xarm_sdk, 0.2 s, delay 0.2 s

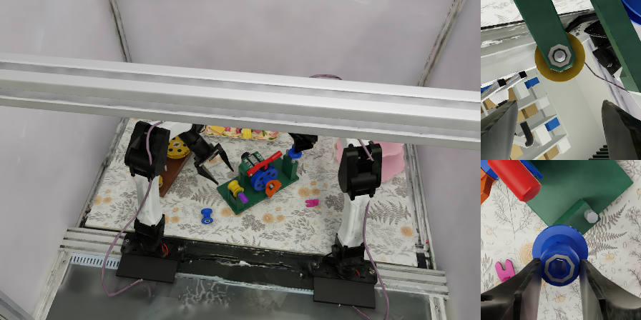R 338 -125 193, 1 60 -80, 100 -3 -1, 27. L 227 106 142, -27 -67 -70, 59 -68 43, 60. Camera -585 -59 1262, 62 8 -78, 13 -99 0
right.set_servo_cartesian([338.2, -125.0, 192.8, -179.2, -36.7, 87.7])
right.set_gripper_position(270)
left.set_servo_cartesian([227.3, 106.0, 142.3, 148.5, 35.3, 21.5])
left.set_gripper_position(588)

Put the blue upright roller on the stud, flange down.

right.set_servo_cartesian([340.5, -124.2, 182.1, -181.0, -36.8, 88.7])
right.set_gripper_position(0)
left.set_servo_cartesian([227.2, 106.1, 142.3, 148.5, 35.3, 21.5])
left.set_gripper_position(592)
